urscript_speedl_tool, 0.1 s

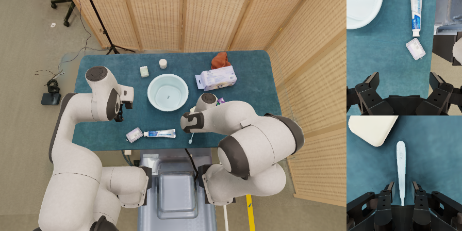R 133 1094 283, -7 98 -16, 94 1 -35, 31. L -256 836 299, -2 100 -3, 3 -3 -100, 85. Camera 1126, -1 95 31, 100 1 0

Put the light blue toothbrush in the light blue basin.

speedl(in_tool([0.000, 0.001, 0.013, 0.00, 0.00, 0.00]), a=5) # right
rq_move(161) # right
speedl(in_tool([0.000, 0.000, 0.000, 0.00, 0.00, 0.00]), a=5) # left
rq_move(0) # left
